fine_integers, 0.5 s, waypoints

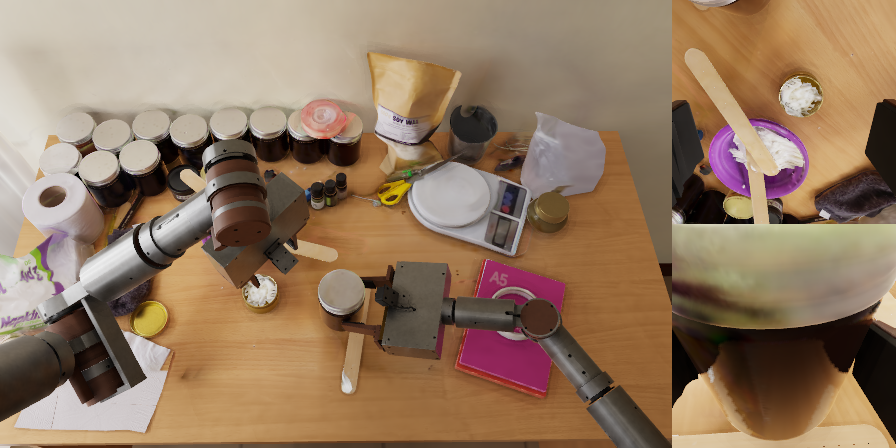R 388 -31 93, 21 92 -32, 97 -22 -1, 71. L 416 100 204, 7 -5 -100, -73 68 -9, 72. Camera 36 5 989, 49 0 -87, -1 -100 0
38772,-3094,9337,-16383,-13004,-11660,7086,41623,9974,20368,-12358,28362,-1165,7200

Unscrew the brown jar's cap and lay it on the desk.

36834,-339,8549,-15919,-13233,-11414,3021,39829,3430,18983,-5002,30912,-53,7200
